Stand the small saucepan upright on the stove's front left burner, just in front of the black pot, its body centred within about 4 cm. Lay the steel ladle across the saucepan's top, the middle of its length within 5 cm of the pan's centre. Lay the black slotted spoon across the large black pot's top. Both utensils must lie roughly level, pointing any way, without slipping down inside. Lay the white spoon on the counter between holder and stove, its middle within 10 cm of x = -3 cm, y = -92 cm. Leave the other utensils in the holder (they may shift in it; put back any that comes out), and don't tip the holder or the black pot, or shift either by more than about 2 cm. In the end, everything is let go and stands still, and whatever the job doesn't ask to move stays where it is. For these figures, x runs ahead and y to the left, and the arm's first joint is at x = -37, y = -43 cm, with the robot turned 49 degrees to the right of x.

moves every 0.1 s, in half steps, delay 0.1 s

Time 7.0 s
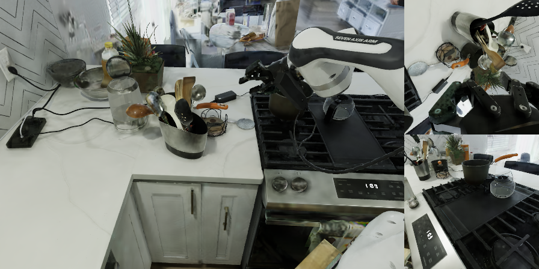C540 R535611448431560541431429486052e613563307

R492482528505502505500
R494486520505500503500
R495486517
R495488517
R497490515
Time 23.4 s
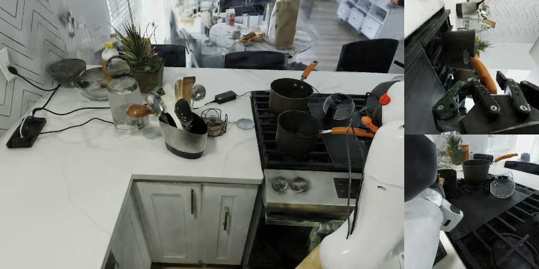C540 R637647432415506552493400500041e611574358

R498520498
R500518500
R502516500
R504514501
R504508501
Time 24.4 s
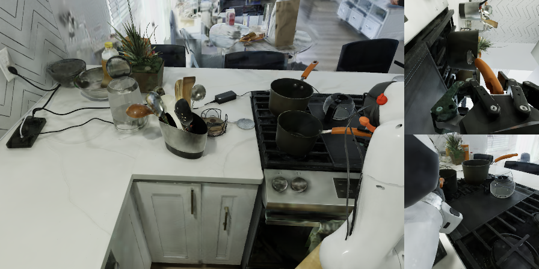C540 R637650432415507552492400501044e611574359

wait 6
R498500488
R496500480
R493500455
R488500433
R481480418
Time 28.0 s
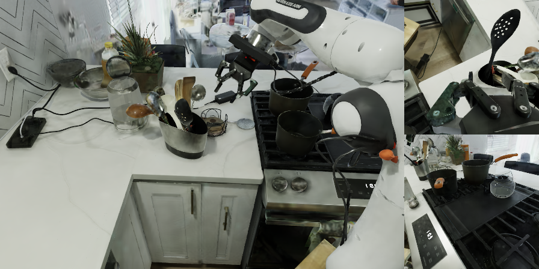C540 R513619439449578465420472553058e584568348

R389566496485494487500
R420554490490496492500
R443542491494500493500
R471522498497502495500
R490510500
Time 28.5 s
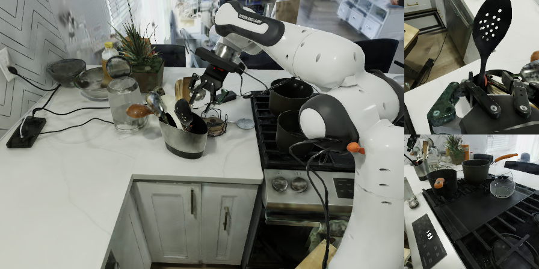C540 R494630438455578457417480552058e574576358

R500504502
R503504504
R502504502
R504506501
R502506502
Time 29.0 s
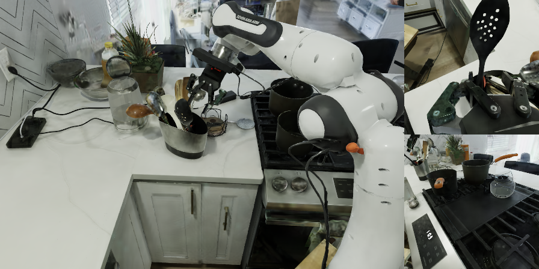C540 R493630438455579458417480552058e574576359

R502504502
hold
hold
hold
R504498497
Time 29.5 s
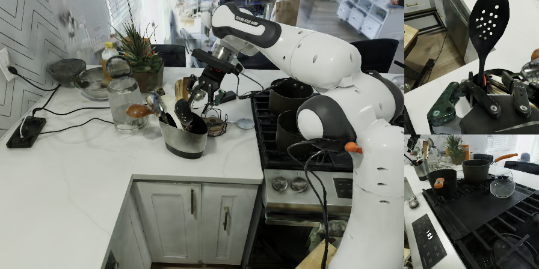C540 R493631438456579458417482553058e574577359

R503498495
R503498493
R501498494
R501498496
hold
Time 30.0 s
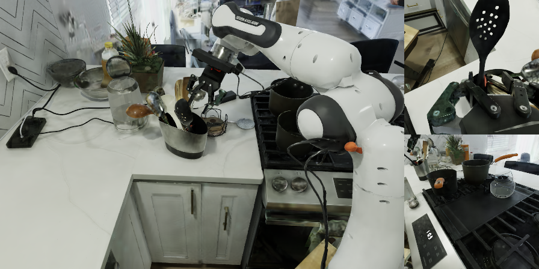C540 R493631438456579457417482553058e574577359

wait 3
R495510495498498500500
R489518488496494501500
R477540476496492501500
R465558468496490501500
R459570461496492501500
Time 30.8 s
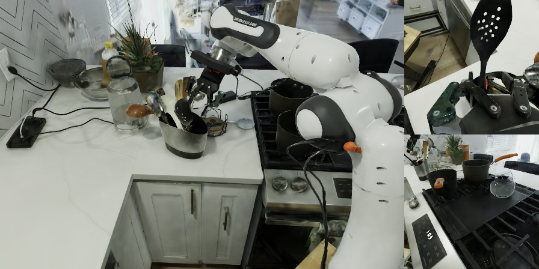C540 R491633436457578455416484552058e573577360

R459576461500494502500
R467564470
R477550476505498503500
R487532484507498503500
R494518491507500503500
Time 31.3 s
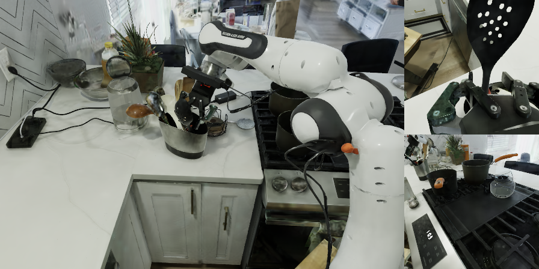C540 R485643430459577450414486549058e571578360

R497512496507500505500
R499510496507500505500
R499508496507500505500
R499508496507500505500
R501506494505500503460
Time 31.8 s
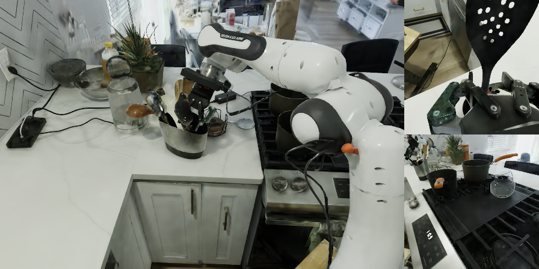C540 R485644430459577451414485549058e570578359

R502504491502500502460
R503504493500500500460
R504502497500500500460
R502502502500500500463
R500502502500500500473
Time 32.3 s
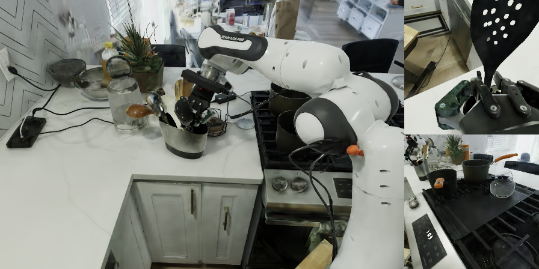C540 R485645429458578453414484549025e571577358

R498500502500500500480
R498500502500500500480
R498500502500500500480
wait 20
R498492498
R499484494
R498454480
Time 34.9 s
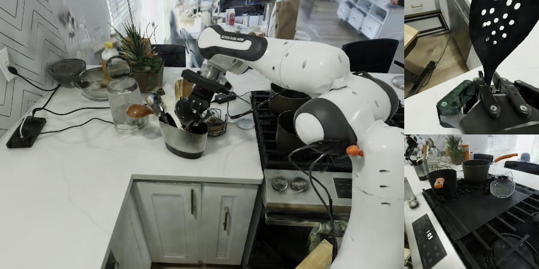C540 R485644429458578453414483548021e571576357

R497426464
R493400448
R495384436
R495374426
R498372419
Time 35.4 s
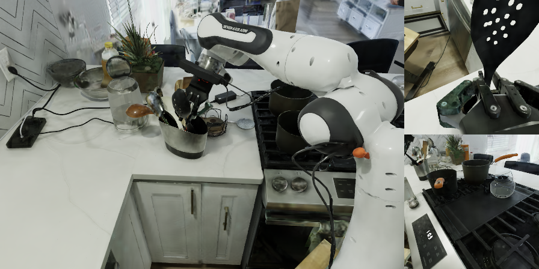C540 R483633425458578454414482548021e572574354

R497370415493502497490
R496372413493502497490
R504378422495504495490
R512386428498506492490
R552410465510516478490
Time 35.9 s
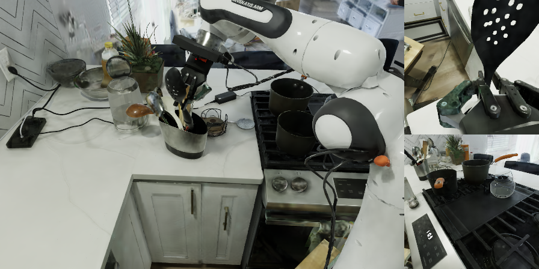C540 R481610414458578455414481548021e575570347

R591432496519526461490
R635458533531536445490
R663474556538542437490
R677490576540542437490
R679502588539542439490
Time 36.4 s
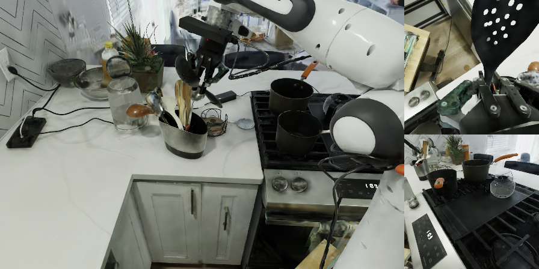C540 R499600420473593477421492560021e579566341

R668518594532538446490
R653530597528532456490
R640542606521526465490
R636552615520522469490
R636562625517520474490
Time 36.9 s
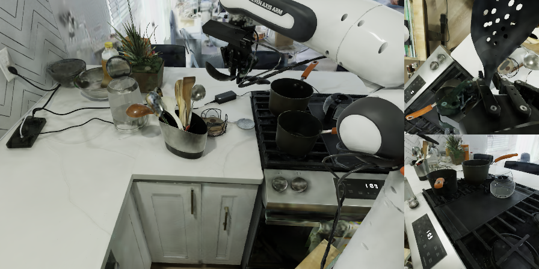C540 R528603441500600499433501575021e582566340

R635568632516518476490
R636572635514514477490
R634570636514510477490
R634568638514510477490
R633564640514510477490
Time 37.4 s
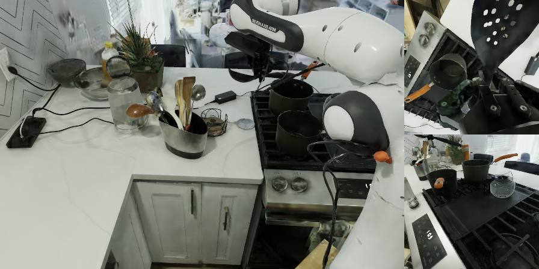C540 R553616466515599508444501583021e581569349

R631560643514510477490
R632558646514508477490
R625556642512508479490
R622556636512506479490
R611562622509504484490
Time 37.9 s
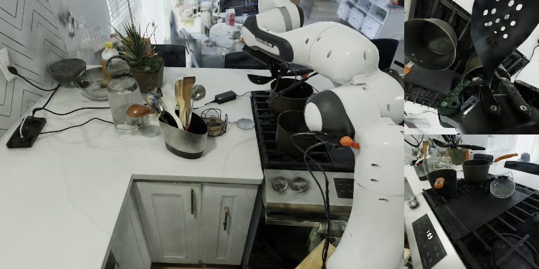C540 R577629491527595515451500587021e580578363

R602566608505502487490
R578554582502500491490
R557540560
R532518536
R515502521
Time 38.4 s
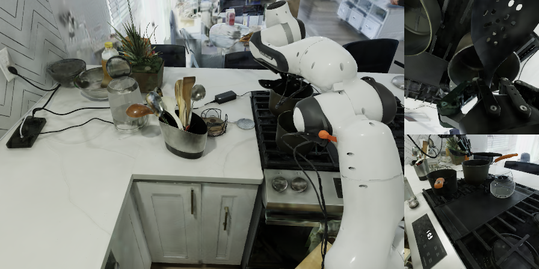C540 R592641507534592517453502588021e581589376

R506494511
R505492505
R508494500
R508498500
R508500498
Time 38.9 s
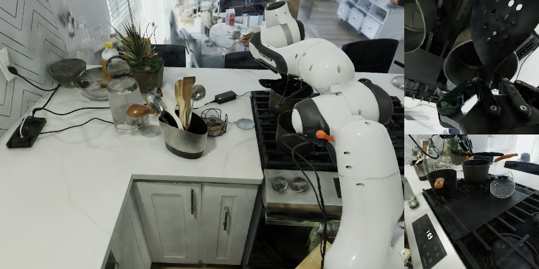C540 R593641509535592518453501588021e581591378

R506500499
hold
hold
R495502497
R495502497
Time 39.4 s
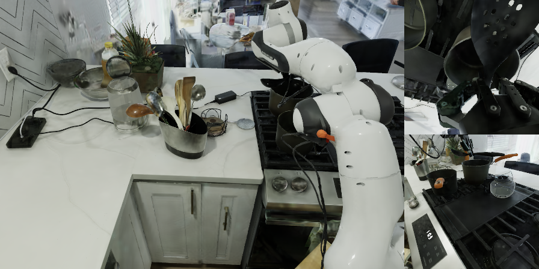C540 R594640509534592518452501588021e582591378

R497502496
hold
hold
hold
hold
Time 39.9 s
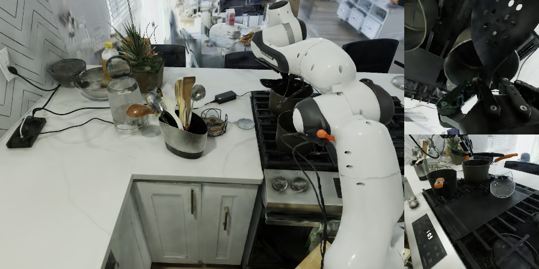C540 R593641509533593517452501588021e582591378

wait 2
R501506496
R501512494
R500528488502498500490
R499544484
R499548484
R498542482
R498526482
R498514482
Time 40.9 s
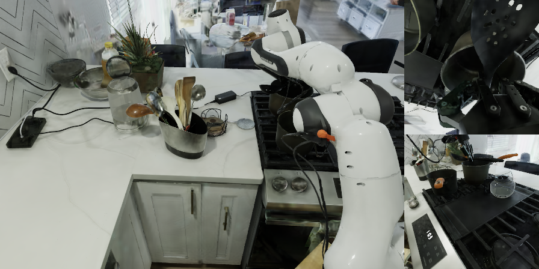C540 R594648509533593517451502587021e582591378

R498504482
R499500484
R499500484504500499522
R497500486504500499522
R497500486504500499522
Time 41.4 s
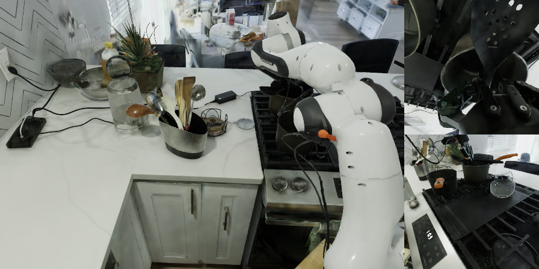C540 R594650508533593517451502587025e582590377

R497500486504500499515
R501504484502502498506
R504514481
R509524482
R510528488
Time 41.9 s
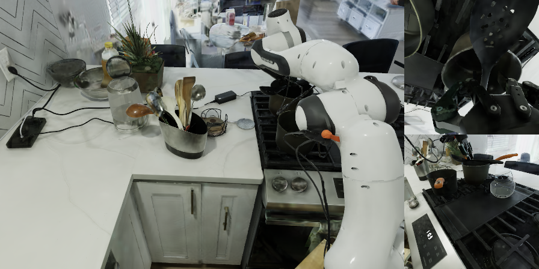C540 R592646508532592520450499587043e581587374

R509522494
R506510501
R505500503
R501496506
R501496506
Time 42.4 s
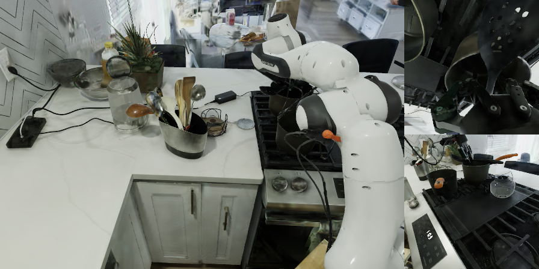C540 R593650506533593518451501587043e581587374

R499496504
R497496505
R497496505
R499498504
R501500504
hold
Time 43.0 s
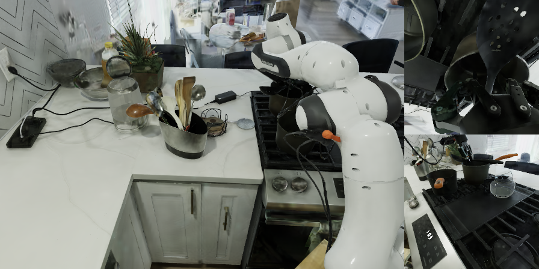C540 R593649506533592518451500587043e581587374

hold
hold
hold
hold
hold
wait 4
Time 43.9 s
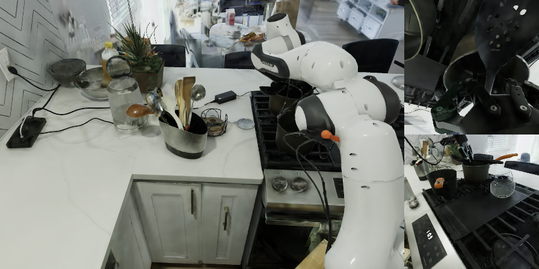C540 R593650507534592518451500587043e581587374

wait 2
R495488495
R491476494
R477452486500496500500
R463432477500492502500
R420430447498472500500
